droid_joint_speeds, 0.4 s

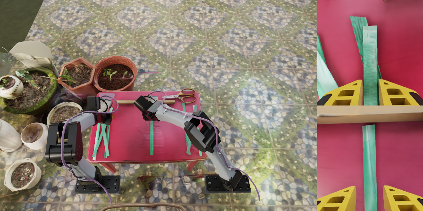R joints 50 133 101 -39 16 48, 365 55 25, 41 6 -91, 1 -100 -6, 25. L joints 3 99 45 -11 7 14, 356 305 15, 43 -11 -90, -22 -97 1, 13. Camera -92 9 995, 47 1 -88, -1 -100 -1

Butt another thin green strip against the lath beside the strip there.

[-0.04, -0.19, -0.01, -0.18, 0.00, 0.00, 0.73, -0.29, -0.19, 0.15, -0.31, -0.14, -0.36, 1.00]
